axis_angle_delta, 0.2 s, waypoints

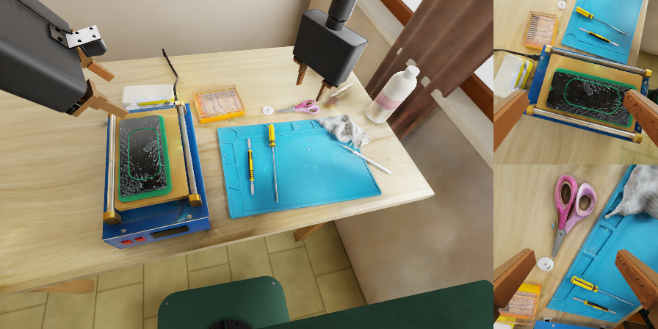R 607 -271 92, -6 4 -100, -89 -45 4, 62. L 472 119 238, 16 -48 -86, -95 -32 0, 72. Base. Head -11 60. Camera 190 -10 488, 48 -15 -86, -17 -98 8

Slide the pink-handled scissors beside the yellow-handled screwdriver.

right position: 1.3 -2.5 0.3; rotation: -0.14 -0.16 -0.98 13.3; gripper: 7.2
left position: 0.0 0.0 0.0; gripper: 7.2
base: 0.0 0.0 0.0
